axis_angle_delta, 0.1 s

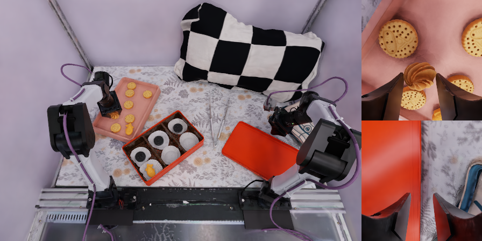R 290 -388 73, 28 42 -86, 84 -54 2, 34. L 391 357 54, 32 14 -94, 40 -92 0, 42. Camera -123 11 857, 51 2 -86, 1 -100 -2

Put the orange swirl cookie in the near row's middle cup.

right position: 0.0 0.0 0.0; gripper: 3.4
left position: -2.6 -3.7 5.2; rotation: 0.02 -0.39 0.92 3.6; gripper: 3.6
